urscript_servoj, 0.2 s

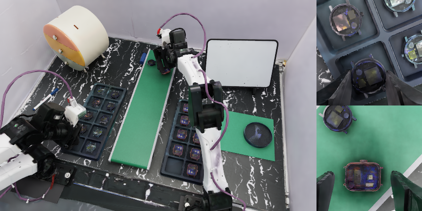R joints 25 141 124 -26 -14 -11, 562 -13 79, 55 51 -66, 68 -73 0, 64. L joints -24 27 22 -51 0 0, 130 247 49, 53 -22 -82, -39 -92 -1, 36. Camera -192 -159 888, 54 13 -83, 23 -97 0
servoj([0.4316, 2.4588, 2.1611, -0.4541, -0.2401, -0.1933]) # right
rq_move(74) # right
servoj([-0.4108, 0.4688, 0.3877, -0.8884, -0.0035, -0.0052]) # left
rq_move(151) # left

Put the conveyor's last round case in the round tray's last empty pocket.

servoj([0.4310, 2.4574, 2.1237, -0.4186, -0.2391, -0.1955]) # right
rq_move(72) # right
servoj([-0.4044, 0.4330, 0.3623, -0.9017, -0.0038, -0.0077]) # left
rq_move(190) # left
